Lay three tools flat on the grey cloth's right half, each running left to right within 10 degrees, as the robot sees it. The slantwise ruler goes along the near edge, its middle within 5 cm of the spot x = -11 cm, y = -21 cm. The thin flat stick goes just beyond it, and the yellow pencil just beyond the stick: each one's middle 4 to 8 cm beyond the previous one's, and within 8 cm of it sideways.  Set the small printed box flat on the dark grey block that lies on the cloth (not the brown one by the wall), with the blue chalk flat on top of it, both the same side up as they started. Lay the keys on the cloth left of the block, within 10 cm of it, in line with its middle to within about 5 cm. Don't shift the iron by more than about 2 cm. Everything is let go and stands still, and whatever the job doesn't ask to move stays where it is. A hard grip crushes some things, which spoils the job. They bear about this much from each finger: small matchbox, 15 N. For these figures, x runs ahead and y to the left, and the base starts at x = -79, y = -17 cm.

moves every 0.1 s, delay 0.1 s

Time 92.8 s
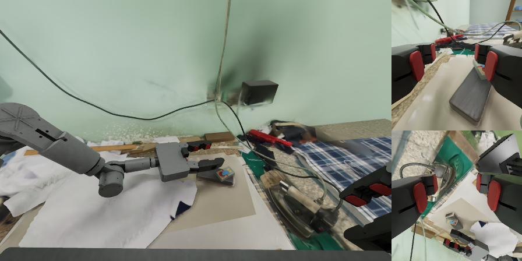C536 R606597289488599508438499422106e665516236 L526622374590522538536513408106e400538314 E500536

B519503489
B519503489
B520503489
B520502489
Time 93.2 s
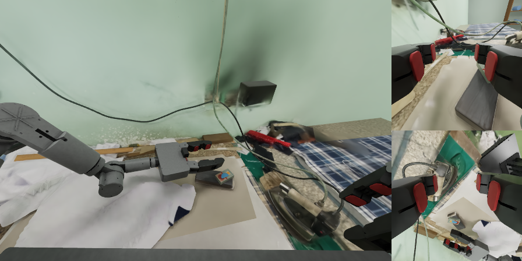C535 R603598290488599508438499421106e662517237 L523623375590522538536513408106e397539314 E500536

B520502489
B520502489
B519502488
B519503488
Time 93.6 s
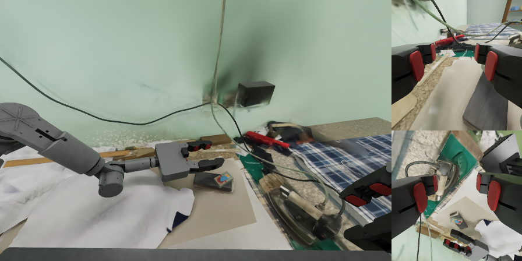C535 R603597293488599508439499421106e662516241 L522622377589522539537513408106e397538316 E500536

B519503489
B519503489
B520502489
B520502489
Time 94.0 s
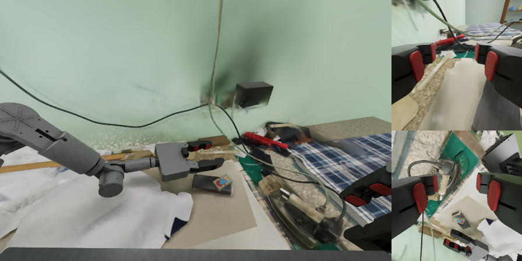C535 R603598291488599508438499422106e662517238 L523623376590522538536513408106e397539316 E500536

B520502488
B520502489
B519503489
B519503489
